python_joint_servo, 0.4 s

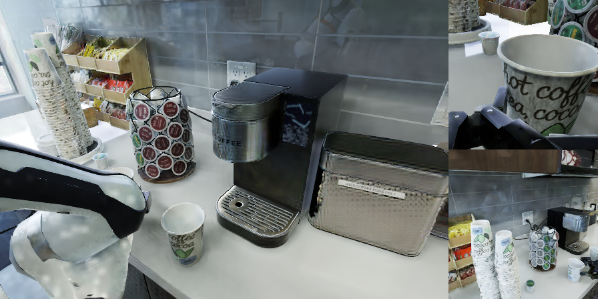R joints 59 -36 -102 -156 68 128 22, 424 -32 73, 62 77 -15, 78 -63 2, 87. Camera 175 -558 474, 70 53 -48, 59 -80 -2
arm.servo_j([1.027, -0.622, -1.779, -2.717, 1.189, 2.229, 0.392])
arm.gripper.move(0.087)

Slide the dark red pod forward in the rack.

arm.servo_j([0.233, -0.664, -1.001, -2.888, 1.184, 2.243, 0.752])
arm.gripper.move(0.088)
